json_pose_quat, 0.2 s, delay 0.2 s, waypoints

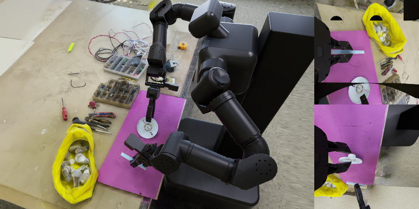R 263 166 84, -1 55 -84, -3 84 55, 38. L 255 418 88, 49 -13 -86, -25 -97 0, 15. Camera 30 816 995, 19 -63 -75, -96 -29 0
{"right": {"position": [0.263, 0.166, 0.084], "rotation": [0.001, 0.017, -0.958, -0.286], "gripper": 0.038}, "left": {"position": [0.255, 0.418, 0.088], "rotation": [0.033, 0.958, -0.123, 0.258], "gripper": 0.015}}

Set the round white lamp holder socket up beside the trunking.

{"right": {"position": [0.265, 0.166, 0.083], "rotation": [0.005, 0.017, -0.959, -0.284], "gripper": 0.000}, "left": {"position": [0.255, 0.417, 0.089], "rotation": [0.033, 0.957, -0.126, 0.260], "gripper": 0.000}}
